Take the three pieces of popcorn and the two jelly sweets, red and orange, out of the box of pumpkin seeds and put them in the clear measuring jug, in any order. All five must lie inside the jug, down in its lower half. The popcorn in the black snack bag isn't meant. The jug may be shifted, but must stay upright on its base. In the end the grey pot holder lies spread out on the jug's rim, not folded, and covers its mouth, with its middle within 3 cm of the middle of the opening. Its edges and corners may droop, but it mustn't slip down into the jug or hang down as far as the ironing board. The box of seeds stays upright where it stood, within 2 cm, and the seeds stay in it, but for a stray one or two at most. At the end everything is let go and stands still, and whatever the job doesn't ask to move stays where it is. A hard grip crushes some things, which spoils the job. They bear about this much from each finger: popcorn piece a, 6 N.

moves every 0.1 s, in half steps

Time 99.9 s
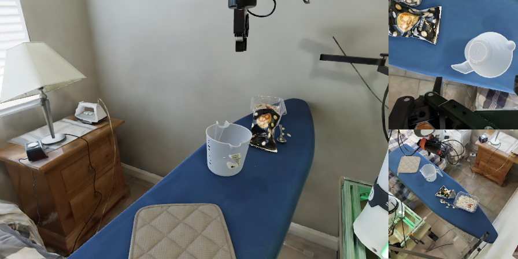C526 R533534437503599486473488405088e616460361

R510510517500504500460
R520518534503508500460
R544538570504516501460
R562556603507522500465
R581570628510526500475
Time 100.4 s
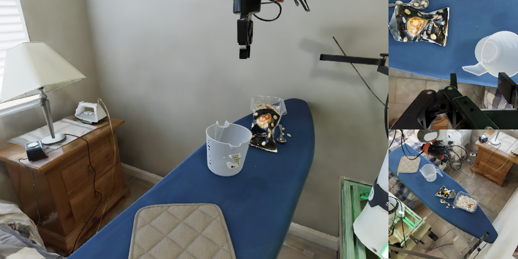C526 R537538443501599487467488406055e616460362

R591578642511528498485
R593580646511528498495
R592582648511526498500
R589580648511526495500
R587580647511526495500
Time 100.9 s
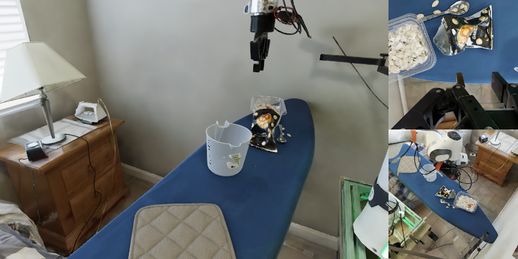C526 R555553469499600493448494415040e610461369

R583582649510528497500
R579582651510528500500
R575588653507522500500
R574594652506516499500
R568596643504508498500
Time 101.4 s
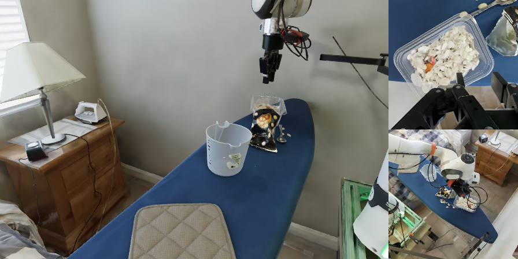C526 R573571495499600499433499425040e599466385

R562596634
R543578609
R529558587
R512530560
R498508540
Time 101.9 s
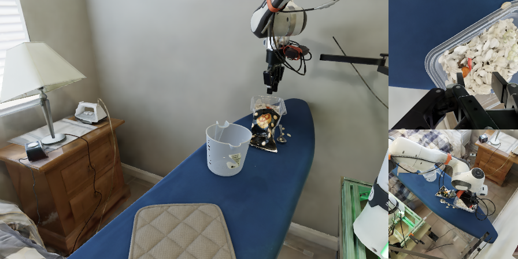C526 R582585509501600499432500427040e590474398

R493494527
R493490520
R494492515
R495494514
R498496510
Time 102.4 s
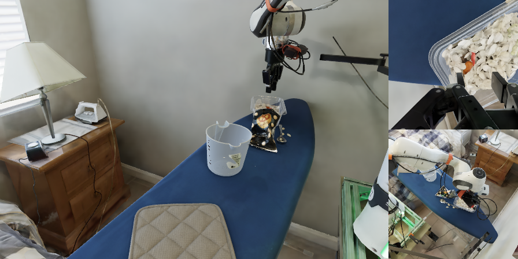C526 R581584512501600500433501426040e590475400

R498500506
hold
hold
hold
hold
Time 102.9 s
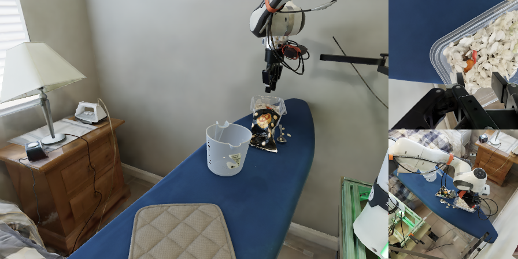C526 R581584513500600500433500426040e590475400

hold
hold
hold
R505516489500498500478
R509536480500496500478
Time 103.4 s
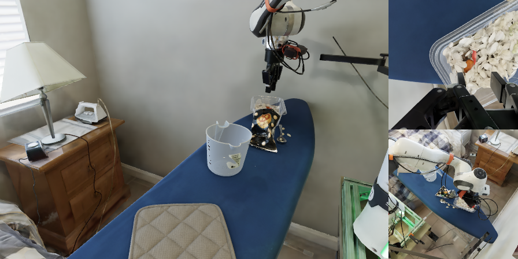C526 R581585512500600500434500425033e589476401

R515562472500492500481
R517582465502492501491
R513588475503494500500
R508584481
R504566491
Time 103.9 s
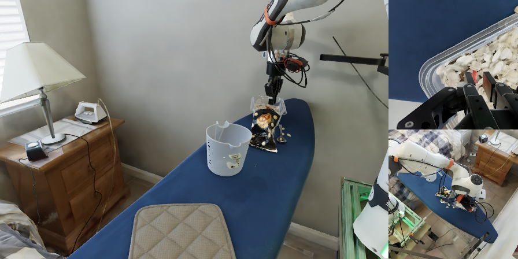C526 R583598508501600498436499423018e588478403

R501552496
R501540498
R501532498
R502522497
R502514497
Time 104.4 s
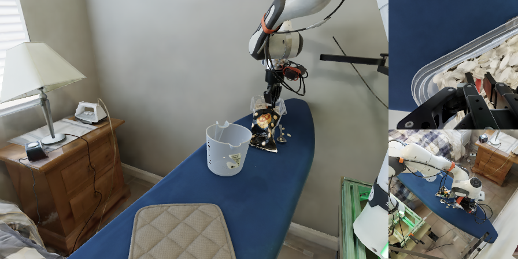C526 R583604508501600498436499423018e587480405

R502508497
R502506497
R502504497504498501481
R502504497504498501481
R502504494503500502484
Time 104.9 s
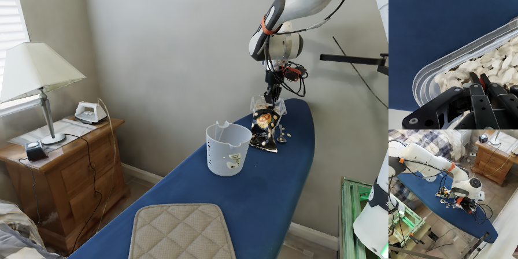C526 R583605509501600499437500423005e587480405

R500502493502500501494
R500500493
R500496493
R499494494
R499494494
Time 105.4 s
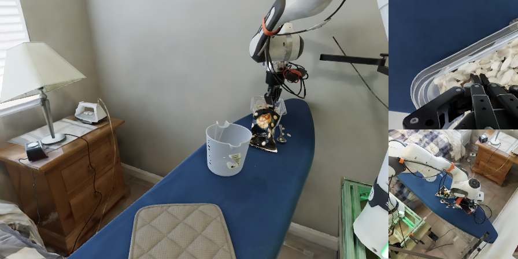C526 R583605508501600500437500423004e587480405

R501496496
R500498497
hold
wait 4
R499480502
R498460503
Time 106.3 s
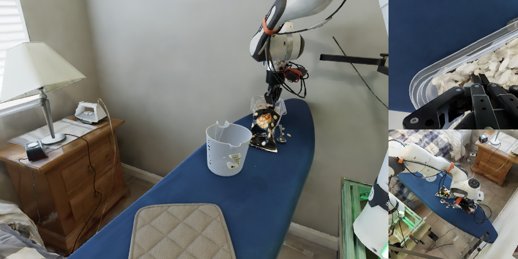C526 R583604508500600500437500423004e588479404

R494424498
R492394494
R478366472
R467350450
R446372413
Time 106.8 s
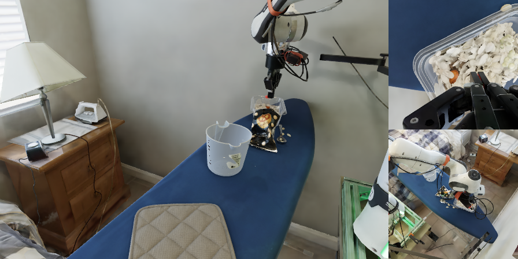C526 R580589506499600500439499421004e591473397

R433404380
R424446351
R422474337
R421490334498504499496
R420494339
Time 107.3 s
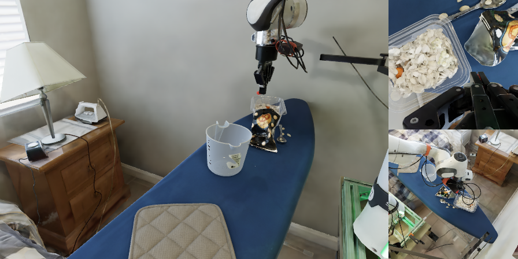C526 R562577480500600498439499421004e602463378

R421494344
R421492349504504501496
R421492351506504499496
R420492353506504499496
R419492355504506501496
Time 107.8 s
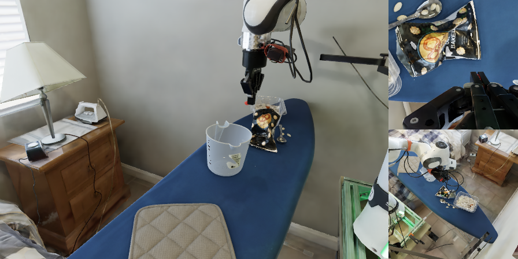C526 R546576450501600498440499420004e611460366

R420492356504506501496
R421492359504506501496
R420494360504506501496
R423494373504506501496
R428494383503506502496
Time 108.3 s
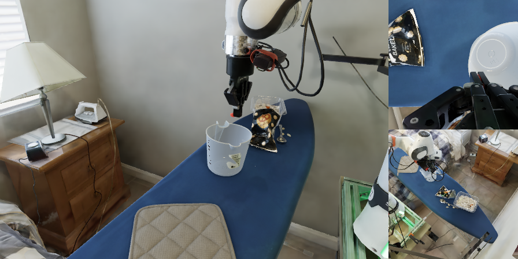C526 R530576423501600499441500419004e617460359

R445496412502506501496
R459496437500508503496
R474496467500508503496
R484498484498508503496
R489498495498508503496
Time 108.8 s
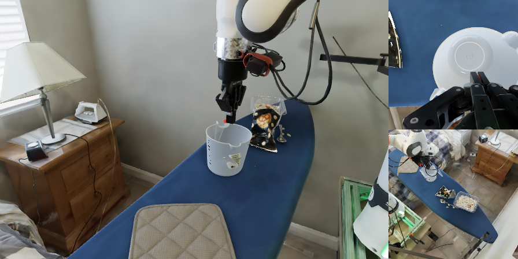C526 R525576413501600501442502419004e617460357

R491498496498508503496
R491498496498508503496
R491498496498508503496
R492498497499506502496
R494498498
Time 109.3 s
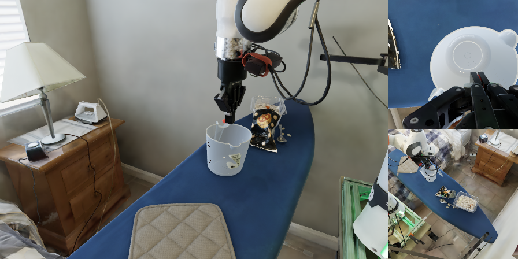C526 R524576413500600500440501420004e617460357

R497498500
R498498503
R498498503
R498498503
hold
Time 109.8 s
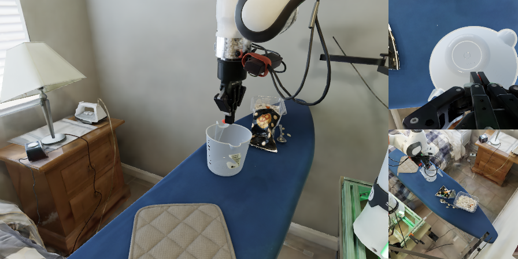C526 R524575413500600500439500421004e617460358

hold
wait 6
R503520500
R503540500
R501578498
R502610497
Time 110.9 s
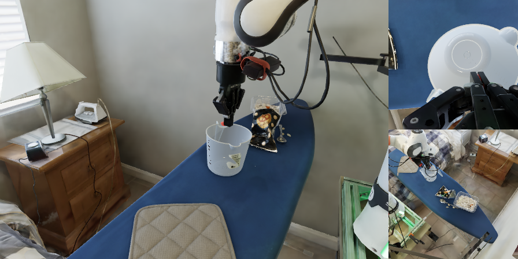C526 R523579413500600500439500421004e615460359

R505622496
R507618497
R506596499
R503576500
R503548500
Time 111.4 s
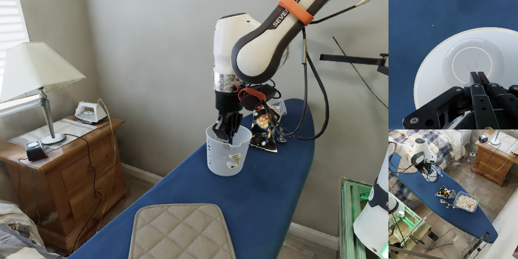C526 R523596413501600501439501421004e604460364

R502528497
R502514497
R503508495
R503506495498500503524
R503506495498500503524
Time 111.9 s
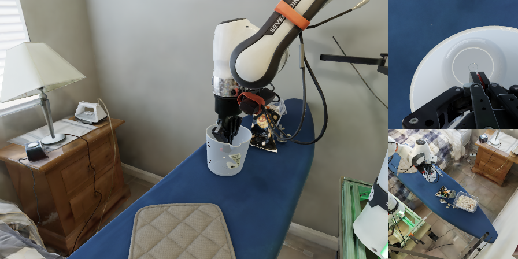C526 R523599413501600500439501421010e602461365

R505506496499500502523
R505504496499498502513
R504502498
hold
hold
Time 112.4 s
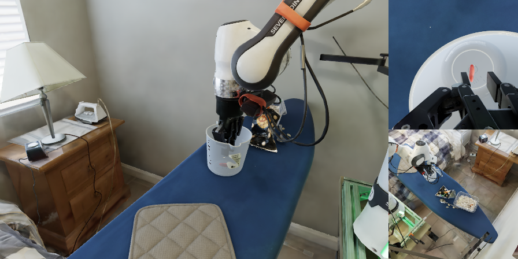C526 R524600413500600500439500421028e602461365

R500476500
R500454500
R500408500
R504366498
R519350528501506498500
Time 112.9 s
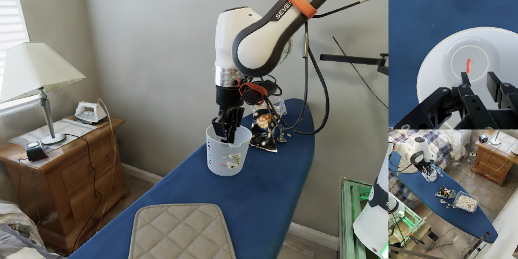C526 R523590413499600499439499421028e608460362

R536348557501510498500
R564396604502518497500
R586444642502524494500
R599484665503526492500
R600504674501528491500
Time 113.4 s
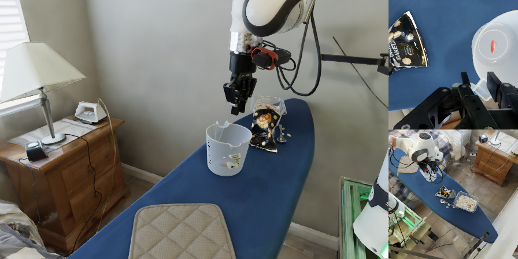C526 R534575431496600499429496429028e618460360

R596510676502528490500
R590512678502526490500
R585514682502526490500
R583514684502526490500
R582514685501528491500
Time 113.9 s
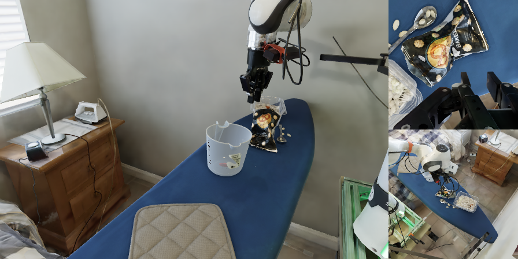C526 R552576460497600500418497443028e611461368

R580516686500528493500
R580518686500528493500
R580522686499528492500
R579534683499526492500
R580544679496526492500
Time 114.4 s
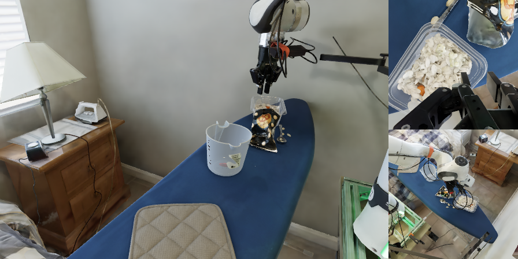C526 R568579491496600502409498459028e599465383

R573558664494518491500
R566568649494510491500
R547562617493502493500
R531554588495500494500
R512536555493500495500
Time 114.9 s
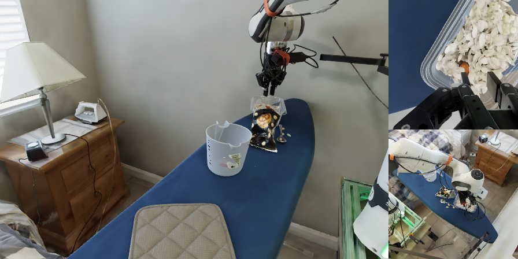C526 R579589512499600503407500464028e589475400

R500518532494500498500
R495506518494500498500
R495502511494500501500
R498502506494500501500
R499504504493500500500
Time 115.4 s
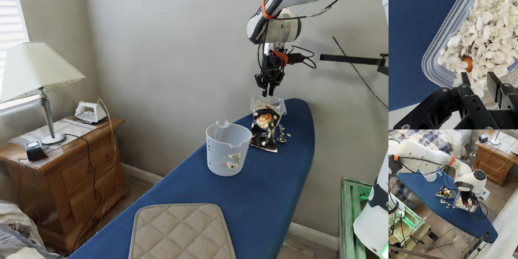C526 R579590515500600502407501464028e588478403

R501504506
R503504507
R501504506
R500504503
hold
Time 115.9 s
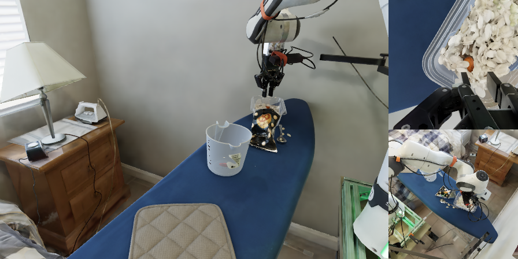C526 R579590516500600499407500464028e588479405

hold
R501496498
R502496497
R502496497
R502498497
R502498497
R502498497
R502498497
R502498497
R502498497
R502498497
R502498497
R502498497
R502498497
R502510494506484492500
R503522492510466482500
R499538492509468484500
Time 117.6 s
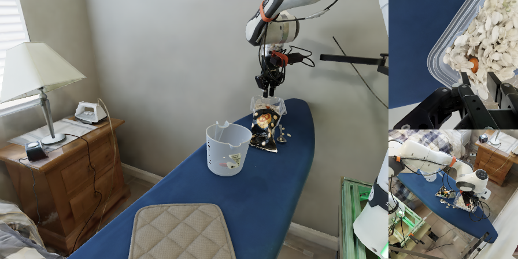C526 R580591516504600501409504459028e588479405

R494548491507478490500
R493550495505488496500
R500550503506494499500
R500546507504496501500
R499542509
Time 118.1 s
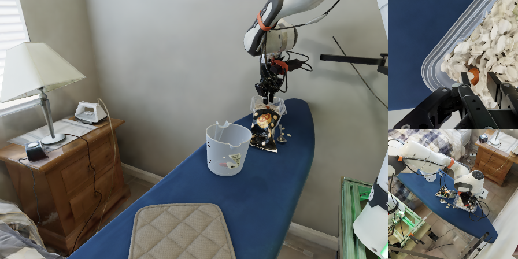C526 R580597514508600503413508451028e586480405

R495540511
R494538513
R494538513
R494538513
R494532513
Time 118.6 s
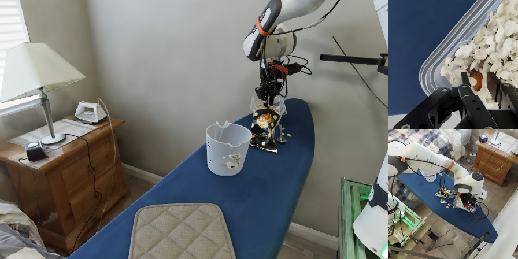C526 R581602514510599503414510451028e585481406

R492526511
R489522512
R489518512504500505500
R489518512504500505471
R489518512504500505471
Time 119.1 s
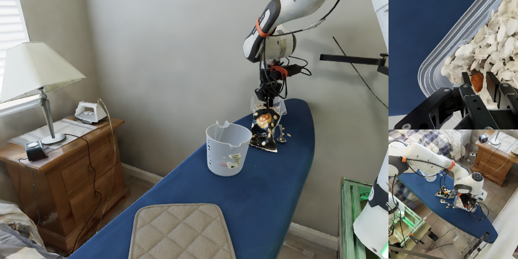C526 R581603514509600503413510451021e585482407

R491516509502498504474
R495512507500498503484
R498506503502500501487
R498502503502500501487
R498498503500500500487
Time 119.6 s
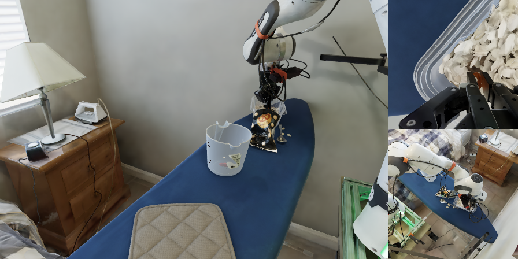C526 R580605515508600504414509450013e584483408

hold
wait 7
R497480500
R496460499
R492424494
R488392486
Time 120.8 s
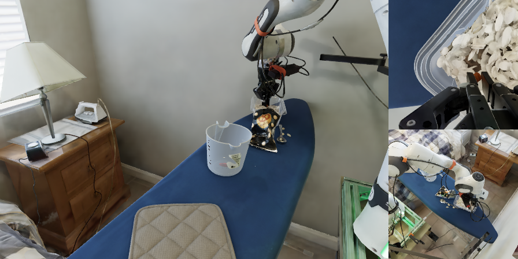C526 R578600516506600504414508450013e585482406

R478364455
R471348426
R454372382500498497490
R443406348498494499490
R437450319497490500490
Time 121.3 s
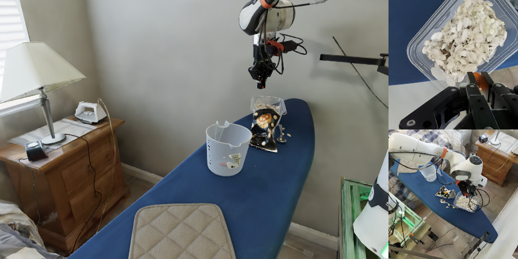C526 R569579508506600505416507447013e589472395

R437480304497486500490
R438496300497486500490
R436500303499484502490
R432500308499484504490
R433498311501484506490
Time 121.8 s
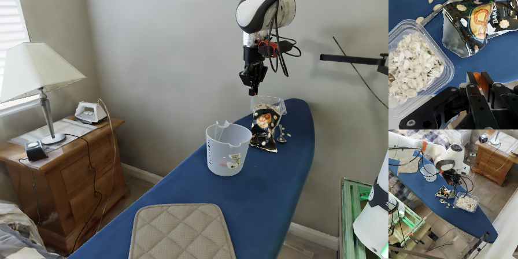C526 R553576474505600501423505437013e600463377

R435498315503484507490
R435498317504484505490
R437500319504484505490
R437500321504486505490
R438500324504486505490
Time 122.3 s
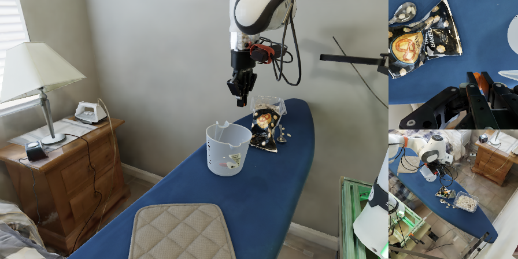C526 R537575443503600499431502428013e610460365

R438502327504484505490
R444502340502486504490
R448504351501488506490
R464504384501492506490
R477506411501496506490
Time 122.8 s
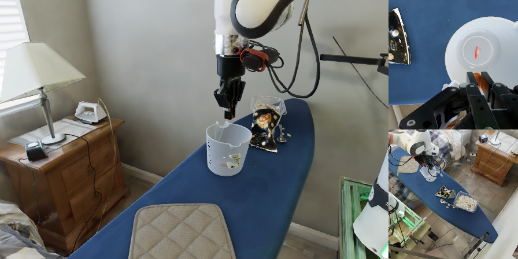C526 R524574418502600500440501420013e615460360

R495506445
R504506466499504504490
R508506479499504504490
R508506481499504504490
R510508482499504504490
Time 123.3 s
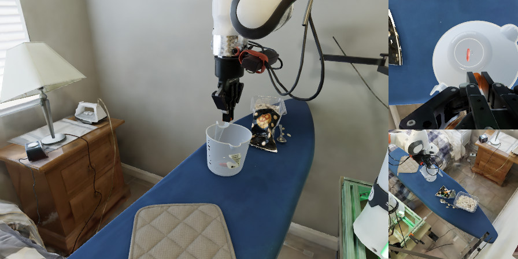C526 R523574415502600500440501420013e616460359

R510508482499504504490
R509506484
R506502487
R503500492
hold
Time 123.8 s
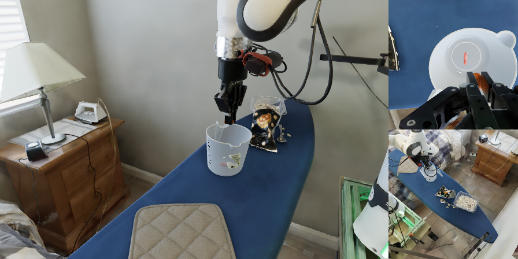C526 R524575412500600500439500421013e619460358

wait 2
R498502503
R498502503
R498502503
R498502503
R498502503
R498502503
R498502503
R498502503
R498500503
R498500503
R498498503
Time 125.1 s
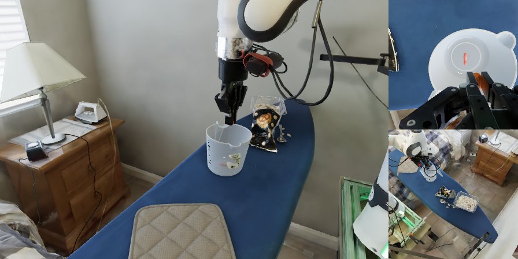C526 R524576412500600499439499421013e619460358

R498498503
R498498503
hold
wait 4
R502518501
R502538501
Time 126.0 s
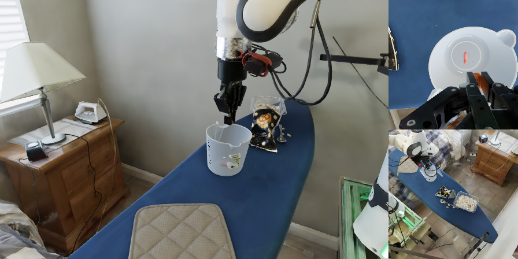C526 R524576413500600500439500421013e617460359

R500576500
R502608501
R504618498
R507614497
R507590497
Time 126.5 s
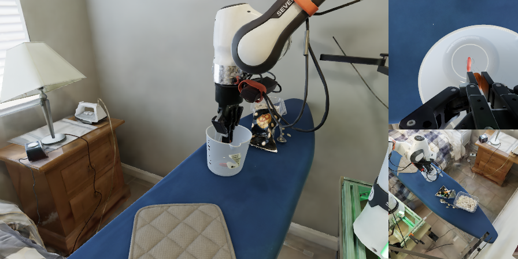C526 R523591413501600500439501421013e608460363

R507570497
R505542496
R505522496
R505508493
R505500493
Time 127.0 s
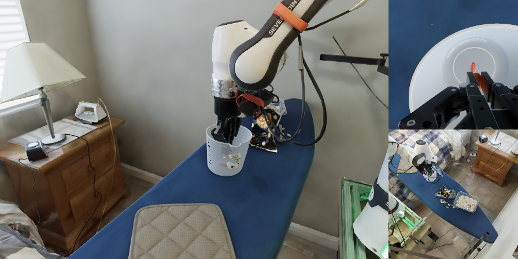C526 R523600414502600501439502421013e601461366

R505500493498500503514
R505500493498500503511
R506500492498500503511
R506500492
R506498495
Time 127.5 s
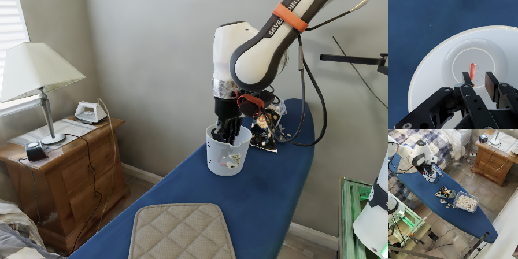C526 R523600413501600500439501421024e601461366

R505496496
R502494497
R501494498
R501496498
hold
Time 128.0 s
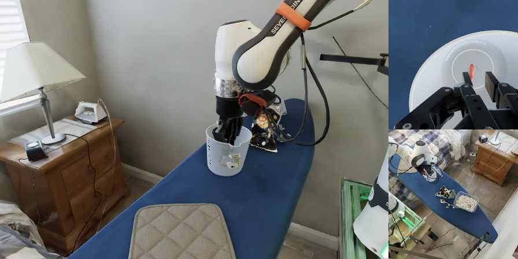C526 R524600413500600500439500421024e602461365

hold
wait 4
R499482502
R499462502
R500420500
R499382502
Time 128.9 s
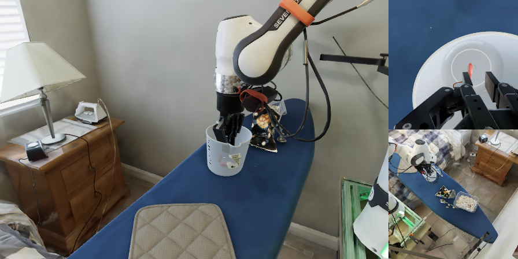C526 R524595412500600499439499421024e606460364

R513356524501498498507
R528348544503494500507
R559392586503488500505
R587442623504482498500
R604484647503478495500
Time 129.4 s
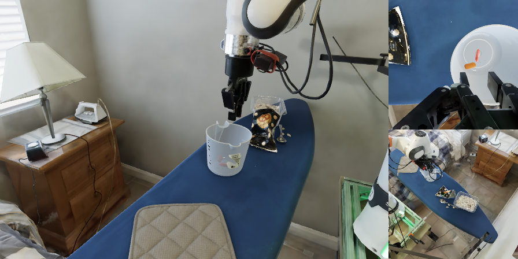C526 R530575422496600498444497417031e620460359

R610508656503476492500
R605512657504476491500
R599512658506476492500
R596514663506476492500
R595516667507476490500
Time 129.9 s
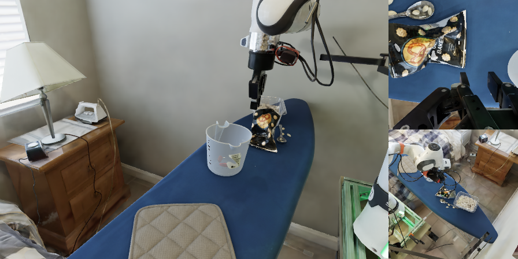C526 R548576444496600497456496410030e621460363

R595518670507476490500
R596520673507474490500
R594528672506476492500
R592536672503476492500
R584546659503484492500
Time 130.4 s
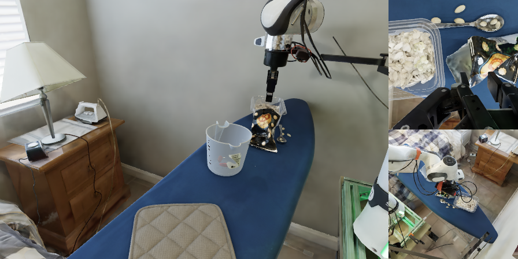C526 R569580473495600499471497404030e610461373

R574554648502490490500
R555552620502494490500
R539546594502496490500
R520532565502498490500
R509520546503500492500
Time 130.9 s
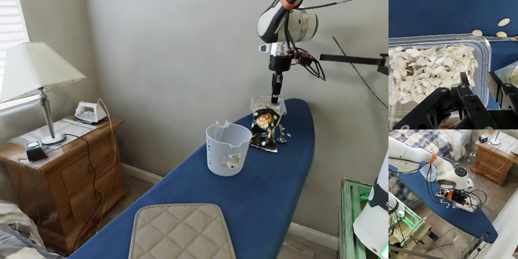C526 R578587487498600499474498403030e598465384

R503510534
R502504528
R503502524
R503502524
R502504521
